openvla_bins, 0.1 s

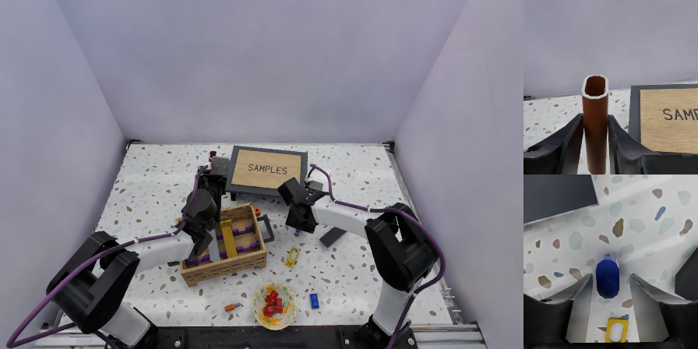R 131 167 940, 16 15 98, 94 28 -20, 39. L -145 -24 817, -4 -85 52, 97 9 21, 22. Camera 871, 2 -62 -78

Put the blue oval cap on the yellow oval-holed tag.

128 128 128 128 128 128 117 128 128 128 128 128 128 0
